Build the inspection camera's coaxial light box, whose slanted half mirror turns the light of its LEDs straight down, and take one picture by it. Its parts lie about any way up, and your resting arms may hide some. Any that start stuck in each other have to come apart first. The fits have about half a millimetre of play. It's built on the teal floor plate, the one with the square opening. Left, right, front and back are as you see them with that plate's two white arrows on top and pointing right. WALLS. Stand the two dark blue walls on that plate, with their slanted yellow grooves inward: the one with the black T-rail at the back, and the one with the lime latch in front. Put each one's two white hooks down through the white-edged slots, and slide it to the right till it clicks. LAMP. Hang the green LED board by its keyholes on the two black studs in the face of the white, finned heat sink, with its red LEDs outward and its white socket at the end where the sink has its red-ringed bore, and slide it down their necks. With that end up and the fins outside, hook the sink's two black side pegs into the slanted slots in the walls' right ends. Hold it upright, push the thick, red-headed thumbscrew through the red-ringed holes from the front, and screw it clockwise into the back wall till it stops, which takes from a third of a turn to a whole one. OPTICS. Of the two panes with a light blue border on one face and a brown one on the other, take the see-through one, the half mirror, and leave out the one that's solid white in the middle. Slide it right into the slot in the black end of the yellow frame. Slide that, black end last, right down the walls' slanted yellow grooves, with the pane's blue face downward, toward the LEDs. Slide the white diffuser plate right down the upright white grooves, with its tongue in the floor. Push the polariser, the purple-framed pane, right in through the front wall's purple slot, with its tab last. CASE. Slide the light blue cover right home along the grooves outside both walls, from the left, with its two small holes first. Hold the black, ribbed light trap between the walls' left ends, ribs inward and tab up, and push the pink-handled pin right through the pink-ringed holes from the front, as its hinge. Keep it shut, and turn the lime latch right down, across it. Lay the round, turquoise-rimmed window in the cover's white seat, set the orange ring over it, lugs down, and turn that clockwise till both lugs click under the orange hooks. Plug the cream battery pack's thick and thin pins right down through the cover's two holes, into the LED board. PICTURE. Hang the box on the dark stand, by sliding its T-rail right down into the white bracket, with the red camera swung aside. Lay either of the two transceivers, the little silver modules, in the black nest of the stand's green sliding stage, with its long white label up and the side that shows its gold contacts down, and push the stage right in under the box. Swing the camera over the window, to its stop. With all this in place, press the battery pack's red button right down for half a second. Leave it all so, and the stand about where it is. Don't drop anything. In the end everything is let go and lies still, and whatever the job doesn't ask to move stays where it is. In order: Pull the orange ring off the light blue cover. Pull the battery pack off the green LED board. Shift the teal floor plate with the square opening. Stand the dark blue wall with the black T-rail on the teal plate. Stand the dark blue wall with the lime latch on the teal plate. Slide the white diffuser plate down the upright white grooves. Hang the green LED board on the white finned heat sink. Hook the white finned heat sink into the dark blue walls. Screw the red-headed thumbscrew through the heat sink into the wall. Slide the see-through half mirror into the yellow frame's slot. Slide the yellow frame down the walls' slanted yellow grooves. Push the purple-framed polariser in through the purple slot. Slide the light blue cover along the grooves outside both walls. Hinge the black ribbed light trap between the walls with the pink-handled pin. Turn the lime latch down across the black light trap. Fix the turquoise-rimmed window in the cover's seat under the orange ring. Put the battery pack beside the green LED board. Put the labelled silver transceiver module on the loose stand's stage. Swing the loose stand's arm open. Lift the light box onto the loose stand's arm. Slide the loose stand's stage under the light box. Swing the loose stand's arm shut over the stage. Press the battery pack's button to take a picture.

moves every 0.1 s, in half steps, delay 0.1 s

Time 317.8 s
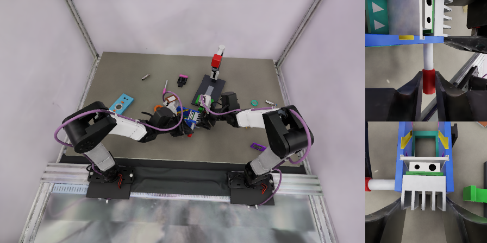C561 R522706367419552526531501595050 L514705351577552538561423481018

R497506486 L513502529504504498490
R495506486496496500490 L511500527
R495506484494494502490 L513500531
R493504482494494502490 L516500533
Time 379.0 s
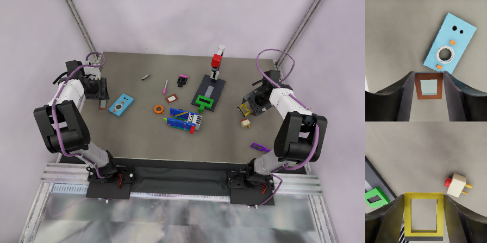C561 R581694378502591541554533423056 L408691390512580558599492490043

R438422497507496522490 L562414507538516490490
R435422489503498522490 L562416505538516490490
R423416484501496526490 L574418495539520488490
R438424491505496520490 L564422499534516490490
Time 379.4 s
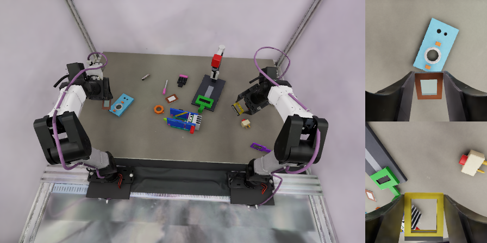C561 R571688376492592538552537423056 L415687388518574565598490484043

R437422489503498522490 L564418499538518490490
R433426485499498524490 L564418499538518490490
R419420484495496528490 L574422491537522488490
R408420496494494532490 L580414488539524488490
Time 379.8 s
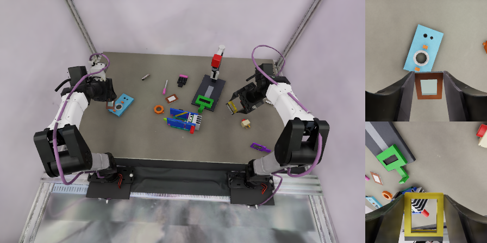C561 R562682373481592535550540423056 L421682386523567571597490478043

R404428505490496535490 L580408492543524486490
R404442513488496533490 L578410492541524486490
R401456515482496533490 L576410498541524486490
R399460517480496533490 L574406505539526486490
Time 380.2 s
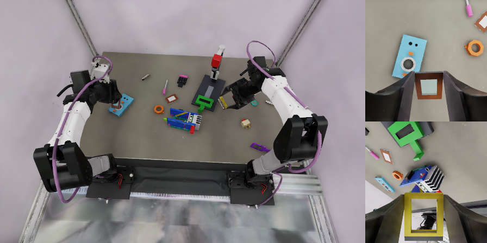C561 R548677375466590528547542422056 L429676384532556576594489469043

R401456519482496533490 L572404509539526486490
R399454517479496531490 L573400511539526486490
R396456513477496531490 L575396510541528484490
R398456511477496529490 L575394510541528484490
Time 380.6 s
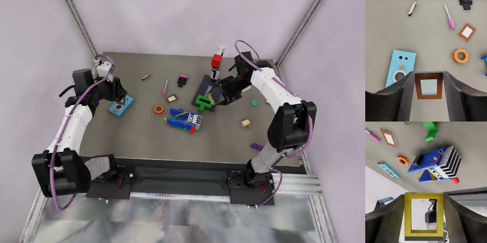C561 R534675378454587516544539419056 L437669386541546579591489459043

R396460505475496529490 L574392507541528484490
R398460499473498527490 L576390502539528484490
R400460497473498527490 L576388498539528484490
R400460493471496525490 L576386492539530484490
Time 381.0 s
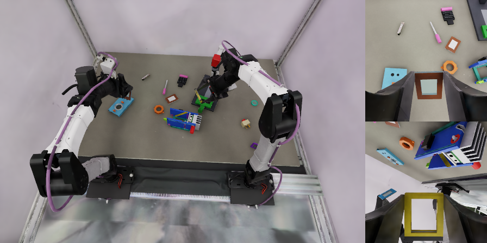C561 R519674379444583504543533416056 L445663388551536578586488450043

R397462489469496525490 L576380490541530484490
R403464489469496523490 L573380487541528484490
R401466481465496522490 L575378482541528484490
R401466477463496522490 L575376478541530482490
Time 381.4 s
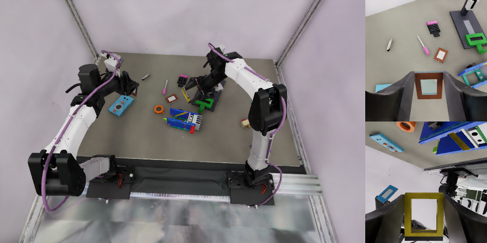C561 R505674378437577490543524413056 L453657388560526575580489440043

R407464476465496520490 L569378477539528482490
R407468470463496520490 L569378471539528482490
R406468468461496518490 L571378467539528482490
R414468468463496516490 L566382465539528484490
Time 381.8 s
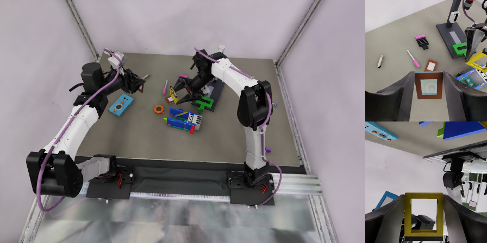C561 R492675376433570477544513411056 L461651387568517571573490432043

R439466475473498513490 L570380457539530482490
R467464482482500509490 L572378451541532480490
R489460488490502508490 L577378442541534480490
R494460494494502506490 L575382438541534480490
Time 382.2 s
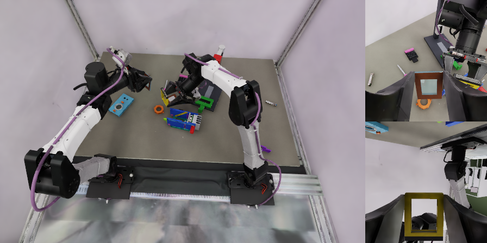C561 R485676373432566469545505411056 L470643384577506563564493423043

R494462496496500506490 L556398447535526482490
R496462496496500506490 L546408448531522483490
R496466496498500506490 L540418450527520485490
R498482496 L540426448525520485490
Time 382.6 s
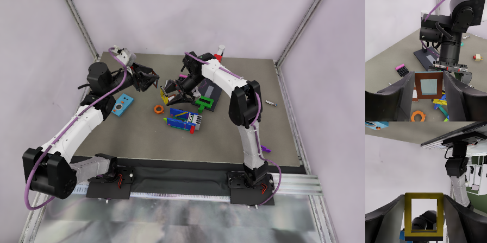C561 R484672373430564469544505410056 L477637381583496556556497417043

R500492496 L534432450523518487490
R500494498 L526444455521516487490
R500494500 L522452457520514489490
R500496500 L522458457520514489490
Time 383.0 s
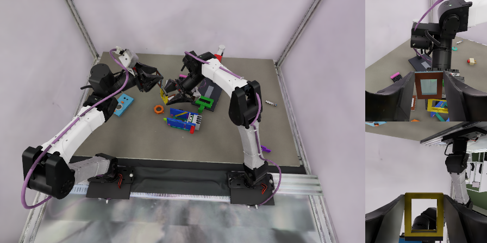C561 R484672372430563468544503410056 L481635378585492552552499414043

R500496500 L522460457520514489490
L522458457520514489490
L520458459520514489490
L516454463518512489490
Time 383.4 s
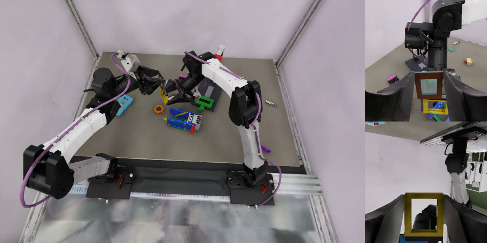C561 R484672372430563468544503410056 L483637376587490549549500413043

L512452467516510491490
L511454469514508491490
L509456470514508491490
L509456472512508491490
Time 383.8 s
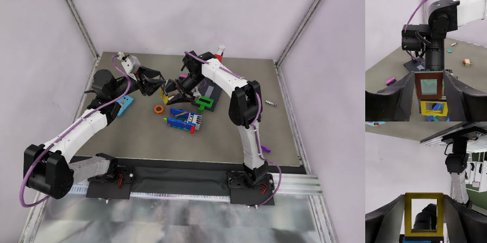C561 R484672372430563468544503410056 L484636376587488547548502412043

L509456472512508493490
L507458474512506493490
L503464480510504496490
L500472490508502496490
